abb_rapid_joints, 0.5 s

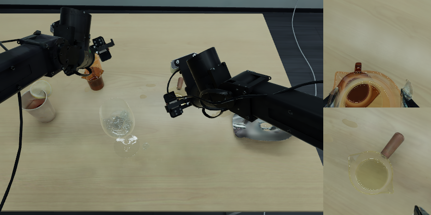R joints 32 106 78 -24 5 5, 422 -62 104, 54 25 -80, 42 -91 1, 82. L joints -16 113 92 -25 -17 -33, 536 216 142, 69 12 -71, 35 -92 19, 58. Camera 75 11 600, 53 -1 -85, -1 -100 0
T_ROB_R: MoveAbsJ [32.0,105.8,77.6,-23.5,4.9,4.8], vmax, fine, tool0;
T_ROB_R: g_MoveTo 81.7;
T_ROB_L: MoveAbsJ [-15.7,113.1,92.5,-24.9,-17.2,-32.5], vmax, fine, tool0;
T_ROB_L: g_MoveTo 58.4;

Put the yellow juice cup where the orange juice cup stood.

T_ROB_R: MoveAbsJ [31.1,119.1,83.0,-15.3,4.2,4.0], vmax, fine, tool0;
T_ROB_R: g_MoveTo 81.3;
T_ROB_L: g_MoveTo 48.3;
